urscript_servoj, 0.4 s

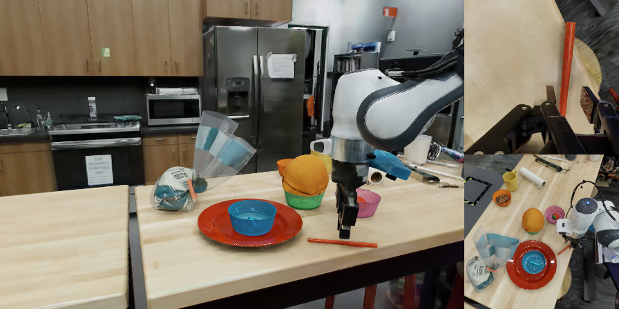R joints 14 -37 -1 -166 -1 131 -29, 311 72 37, 1 0 -100, -68 73 -1, 33. Camera -63 645 373, 79 -57 -24, -59 -81 -1
servoj([0.2435, -0.6410, -0.0176, -2.8944, -0.0188, 2.2780, -0.5106])
rq_move(158)

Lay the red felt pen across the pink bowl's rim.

servoj([0.2443, -0.6092, -0.0161, -2.9062, -0.0188, 2.3200, -0.5018])
rq_move(156)
